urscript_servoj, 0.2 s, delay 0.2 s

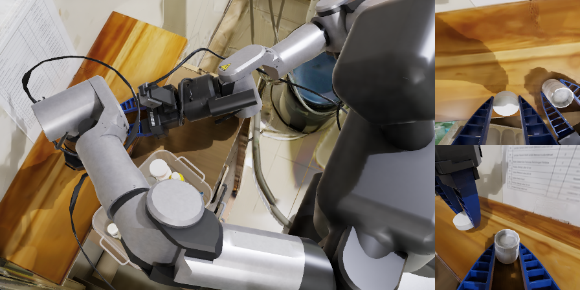R joints -39 -28 50 -97 14 30 -34, 526 64 12, 80 56 -24, 57 -82 0, 32. L joints -107 43 -102 -58 -67 -71 -120, 526 146 41, 14 -1 -99, -7 -100 0, 37. Camera 146 366 1112, 13 -30 -95, -91 -41 0
servoj([-0.6753, -0.4909, 0.8780, -1.6880, 0.2528, 0.5196, -0.5953]) # right
rq_move(175) # right
servoj([-1.8691, 0.7565, -1.7842, -1.0147, -1.1684, -1.2309, -2.0912]) # left
rq_move(162) # left

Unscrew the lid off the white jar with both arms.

servoj([-0.6761, -0.4931, 0.8805, -1.6841, 0.2521, 0.5185, -0.5946]) # right
rq_move(255) # right
servoj([-1.8065, 0.7420, -1.7309, -0.9910, -1.2329, -1.2289, -2.0905]) # left
rq_move(255) # left
